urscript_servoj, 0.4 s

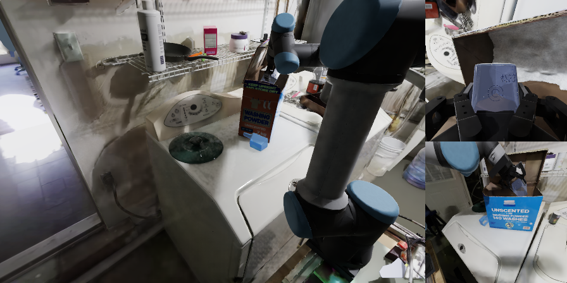R joints -214 -84 102 -146 -99 122, 588 -288 269, 41 -48 -78, -22 78 -59, 57. Camera -19 537 558, 64 -51 -57, -61 -79 2
servoj([-3.7411, -1.4614, 1.7763, -2.5467, -1.7341, 2.1259])
rq_move(85)

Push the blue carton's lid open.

servoj([-3.7670, -1.4340, 1.7471, -2.4539, -1.6636, 2.1041])
rq_move(205)
